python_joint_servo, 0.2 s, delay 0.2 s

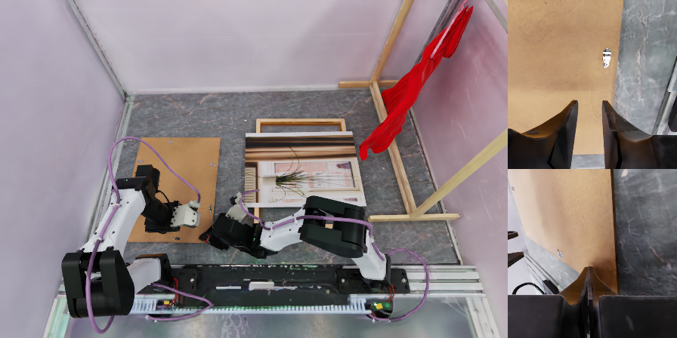R joints 76 119 59 24 17 88, 135 197 15, 45 68 -58, -13 -59 -80, 0. L joints 3 66 40 -67 13 96, 149 308 58, -4 -24 -97, -100 5 3, 25. Camera -163 10 952, 50 3 -87, 0 -100 -3
right.servo_j([1.325, 2.084, 1.032, 0.411, 0.292, 1.544])
right.gripper.move(0.000)
left.servo_j([0.050, 1.146, 0.692, -1.173, 0.234, 1.672])
left.gripper.move(0.025)

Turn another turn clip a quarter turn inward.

right.servo_j([1.324, 2.089, 1.032, 0.383, 0.297, 1.537])
left.servo_j([-0.072, 1.109, 0.631, -1.144, 0.311, 1.515])
left.gripper.move(0.027)
